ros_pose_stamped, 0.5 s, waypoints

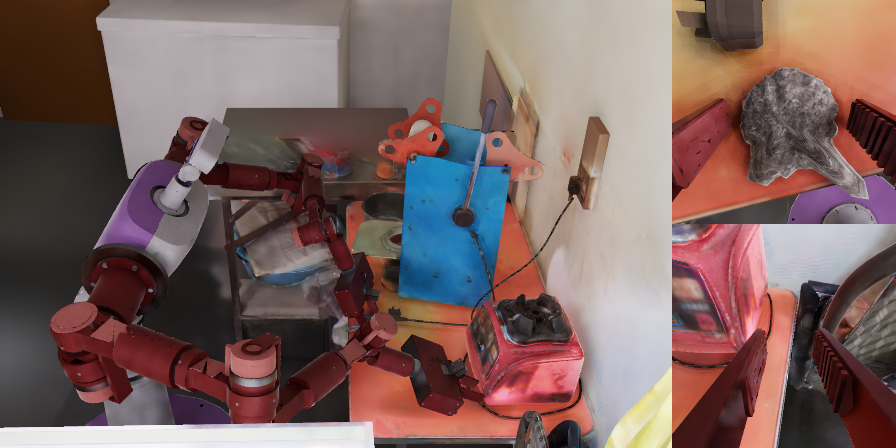R 829 -188 163, 82 20 -53, 22 -97 -2, 31. L 599 183 18, 36 -7 -93, -19 -98 0, 78. Base. Camera 618 -1296 1332, -6 82 -56, 100 7 0
right_pose: {position: {x: 0.8294, y: -0.1881, z: 0.1632}, orientation: {x: -0.870, y: -0.095, z: -0.479, w: 0.062}}
right_gripper: {position: 0.0314}
left_pose: {position: {x: 0.5991, y: 0.1833, z: 0.0184}, orientation: {x: 0.978, y: -0.093, z: 0.186, w: 0.019}}
left_gripper: {position: 0.0785}
base: {forward: 0.0000, left: 0.0000, turn_left: 0.000}

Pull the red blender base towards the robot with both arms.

right_pose: {position: {x: 0.8314, y: -0.1617, z: 0.1004}, orientation: {x: -0.813, y: -0.112, z: -0.565, w: 0.081}}
right_gripper: {position: 0.0303}
left_pose: {position: {x: 0.6516, y: 0.1716, z: 0.0592}, orientation: {x: 0.961, y: -0.076, z: 0.264, w: 0.015}}
left_gripper: {position: 0.0307}
